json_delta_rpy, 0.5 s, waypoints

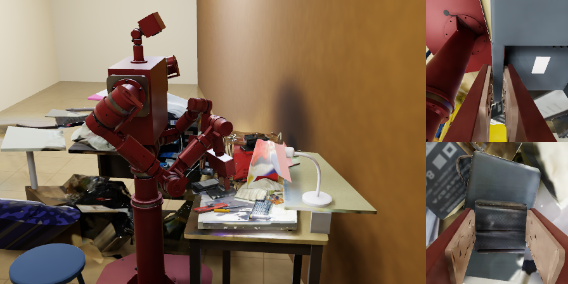R 353 -87 84, 14 11 -98, 60 -80 0, 34. L 229 158 57, -6 -28 -96, 98 -21 0, 6. Camera 476 -1777 890, -9 93 -34, 99 10 0

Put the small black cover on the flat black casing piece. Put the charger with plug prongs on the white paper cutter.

{"right": {"position": {"x": -2.7, "y": 4.8, "z": -17.3}, "rotation": {"roll": 0.0, "pitch": 0.0, "yaw": -3.0}, "grip": 0.00}, "left": {"position": {"x": -0.1, "y": 0.1, "z": 0.0}, "rotation": {"roll": -0.1, "pitch": 0.0, "yaw": 0.0}, "grip": 0.00}}
